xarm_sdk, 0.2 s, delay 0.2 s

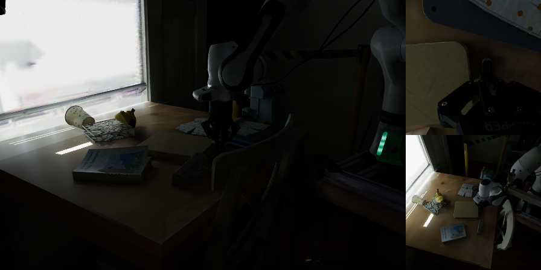R 393 382 26, 1 0 -100, -90 -43 -1, 17. Camera -438 1104 449, 75 -58 -33, -62 -79 0
arm.set_servo_cartesian([392.5, 382.3, 26.1, -179.5, -0.3, -64.6])
arm.set_gripper_position(167)

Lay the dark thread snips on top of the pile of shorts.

arm.set_servo_cartesian([424.6, 363.5, 95.3, -180.1, -0.1, -83.7])
arm.set_gripper_position(0)
